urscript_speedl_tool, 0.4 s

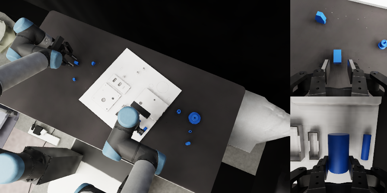R -58 1068 121, 0 100 0, 78 0 -62, 30. L -388 1100 471, 51 83 -22, -39 -1 -92, 29. Camera 1130, 0 97 24, 100 0 0

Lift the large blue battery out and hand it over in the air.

speedl(in_tool([-0.001, 0.001, -0.015, 0.00, 0.00, 0.00]), a=5) # right
rq_move(254) # right
speedl(in_tool([0.008, -0.001, -0.012, 0.01, -0.01, 0.01]), a=5) # left
rq_move(110) # left
